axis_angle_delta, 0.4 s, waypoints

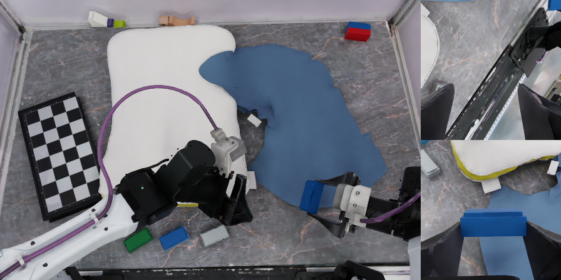R 179 -220 183, 36 85 -39, 93 -29 22, 63. L 167 -65 155, 4 -78 -63, -53 -55 65, 67. Camera 57 -14 884, 34 1 -94, -2 -100 -1

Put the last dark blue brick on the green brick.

right position: 0.0 0.0 0.0; rotation: -0.92 0.39 -0.05 0.1; gripper: 2.3
left position: 2.9 -6.4 4.4; rotation: -0.83 0.39 0.41 21.3; gripper: 6.7
